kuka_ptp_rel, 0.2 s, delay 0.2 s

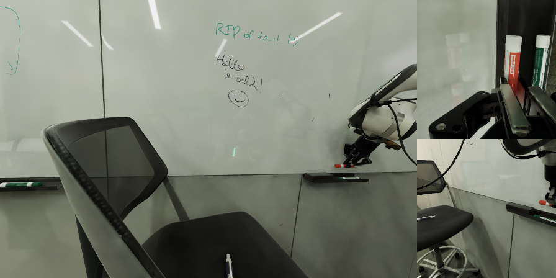R joints -36 21 4 -114 29 160 -135, 612 -375 186, 48 -9 -87, -85 18 -49, 17. Camera 109 568 403, 92 -36 -15, -36 -93 5

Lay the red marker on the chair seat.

PTP_REL {A1 4.44, A2 -2.04, A3 -2.22, A4 -3.20, A5 -2.93, A6 1.39, A7 8.29}
GRIP(0.0)
